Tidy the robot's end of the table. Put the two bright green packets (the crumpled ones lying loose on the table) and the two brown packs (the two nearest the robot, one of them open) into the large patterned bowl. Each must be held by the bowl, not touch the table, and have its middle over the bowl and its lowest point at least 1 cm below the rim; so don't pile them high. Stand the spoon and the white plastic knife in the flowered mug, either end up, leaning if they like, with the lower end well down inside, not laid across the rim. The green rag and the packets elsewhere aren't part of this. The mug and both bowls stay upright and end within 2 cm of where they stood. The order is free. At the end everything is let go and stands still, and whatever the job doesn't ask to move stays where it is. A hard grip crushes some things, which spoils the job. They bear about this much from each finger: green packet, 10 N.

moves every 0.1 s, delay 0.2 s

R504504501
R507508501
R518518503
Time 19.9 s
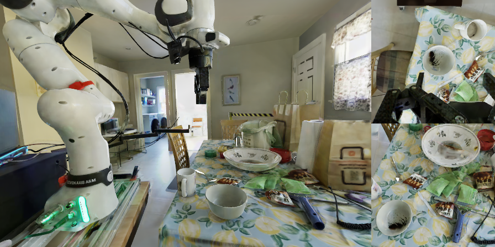C506 R512501373496600503496497600088e396419366

R526527505
R523525505
R526529507
R529530508499500500500
R534531509
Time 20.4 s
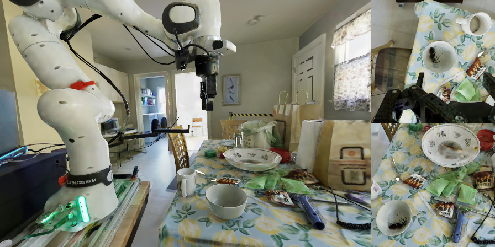C506 R519508374497600503496497600088e403417367

R528524508
R529526508
R532527508
R535531509
R529525508500500500500
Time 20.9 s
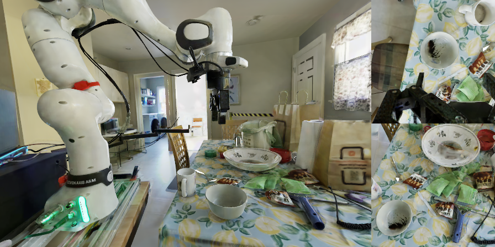C506 R529519376497600502495498600088e416415367

R530527508
R532529508
R536531509499501499500
R529526508
R530528508
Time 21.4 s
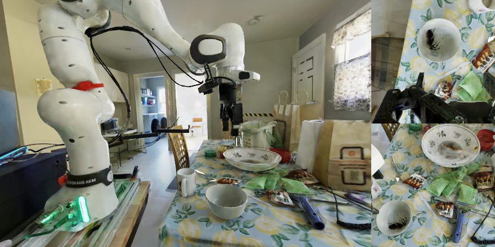C506 R539529378498600503495497600088e430416368

R532529507
R536532507
R530527505
R531529505
R533531506498500500500
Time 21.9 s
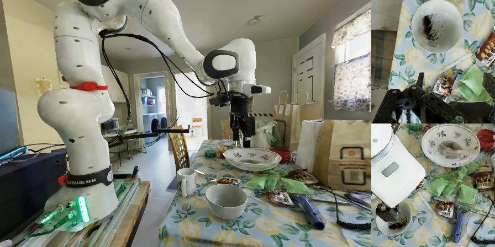C506 R549540380498600503495497600088e445419369

R536533507
R530528506
R531529506
R533531506498500499500
R537533506
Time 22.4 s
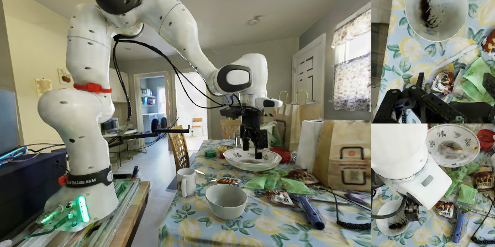C506 R559551382498600503495497600088e458424370

R530528505
R531530505
R533531505
R534531506497501500500
R530528505
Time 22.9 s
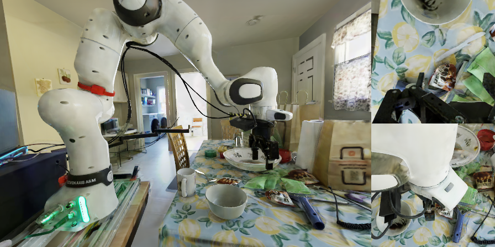C506 R570561384499600502494498600088e470432371

R525527504
R521524502
R517521500
R515518499
R512515499
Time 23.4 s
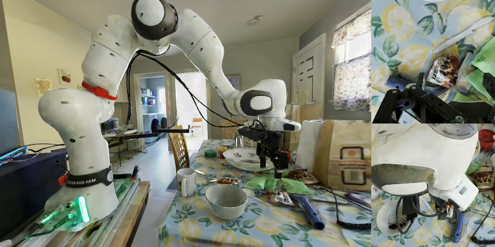C506 R578570386499600502494498600088e479440372

R510513499
R507509499
R505508498
R504509498
R503510497
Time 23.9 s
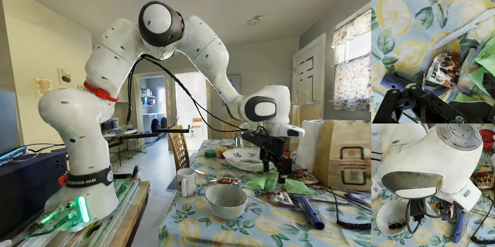C506 R581574386499600502494498600088e483444372

R503510497
R502508497
R502506497
R502503497
R502502497
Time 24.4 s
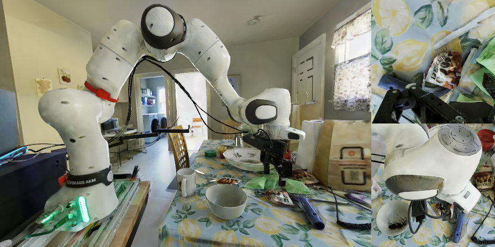C506 R581577386499600502494498600088e484445372

R501502497
R501502497
R500502498
R500502499
hold
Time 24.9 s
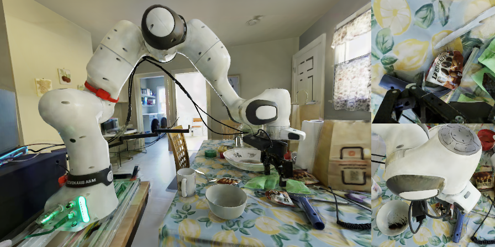C506 R581577386499600500495500600088e484445372

hold
hold
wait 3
R501501500500500499491
R501503500500501499491
R502508500500505500494
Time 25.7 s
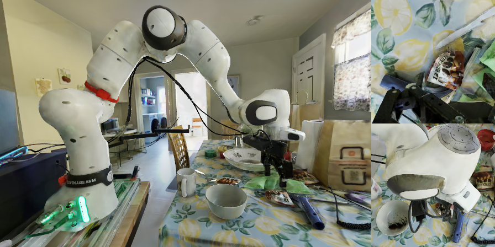C506 R582577385499600500495500600085e484446373

R503513501500508500500
R506519501500511500500
R508524503500513500500
R508526503501512500500
R507525503501510500500
